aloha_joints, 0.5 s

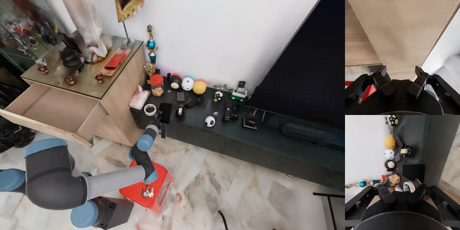R joints -222 -77 123 -186 -51 60, 622 -417 277, 86 8 -51, -50 -8 -86, 77. L joints -162 -135 146 -18 -218 87, 255 266 346, 82 -57 7, -9 0 100, 85. Camera 174 -657 1122, 50 17 -85, 32 -95 0
[-2.831, -2.349, 2.540, -0.314, -3.797, 1.522, 1.00, -3.873, -1.345, 2.155, -3.239, -0.884, 1.041, 0.90]

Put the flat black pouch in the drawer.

[-2.831, -2.349, 2.540, -0.314, -3.797, 1.522, 1.00, -3.854, -1.158, 2.171, -3.602, -0.922, 1.171, 0.90]
